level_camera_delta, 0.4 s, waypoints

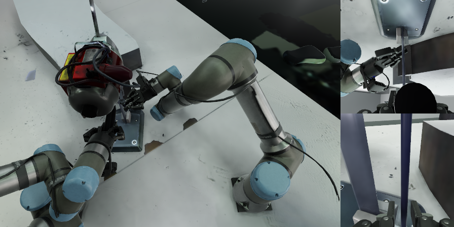R -236 854 602, -85 39 -36, -39 1 92, 24. L -231 667 383, -5 54 84, -100 0 -6, 38. Camera 925, -1 84 55, 100 1 0

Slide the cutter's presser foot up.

R498501500500500500494 L500500500500500500491
